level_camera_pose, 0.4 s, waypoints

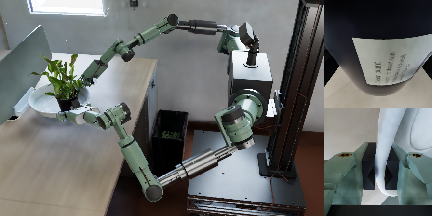R -434 966 1590, -67 74 -5, -50 -50 -71, 7. L -384 840 1211, -56 37 74, 79 0 61, 71. Camera 1012, 0 56 83, 100 0 0
R391741647433574495450450429007 L404710553444537574579500561071

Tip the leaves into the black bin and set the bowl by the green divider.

R392747648434575495449451430000 L404710553444536574580500561030
